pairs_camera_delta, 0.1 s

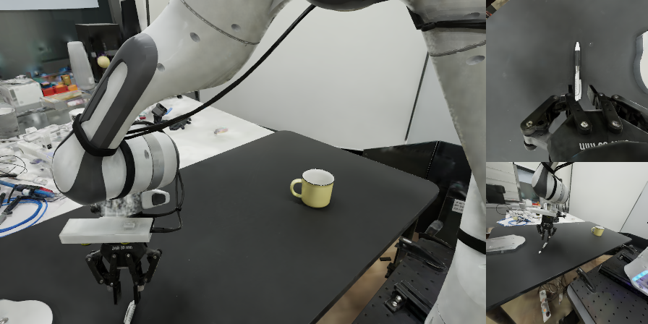R -221 257 606, 2 99 13, -100 2 -4, 34. Camera 559, 0 -88 -47

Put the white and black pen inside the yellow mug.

position x=+1 y=+5 z=+4 rotation rx=+0.1 ry=+0.0 rz=+0.0 grip=+1
